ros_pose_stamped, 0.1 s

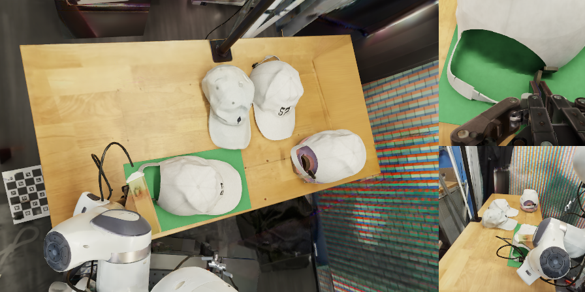R 355 158 21, 28 -52 -81, -88 -48 0, 3. Camera 383 292 886, 19 -35 -92, 15 -91 38
pose: {position: {x: 0.3555, y: 0.1583, z: 0.0212}, orientation: {x: 0.817, y: -0.486, z: 0.266, w: 0.160}}
gripper: {position: 0.0028}

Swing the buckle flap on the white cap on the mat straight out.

pose: {position: {x: 0.3562, y: 0.1505, z: 0.0247}, orientation: {x: 0.871, y: -0.387, z: 0.274, w: 0.132}}
gripper: {position: 0.0000}
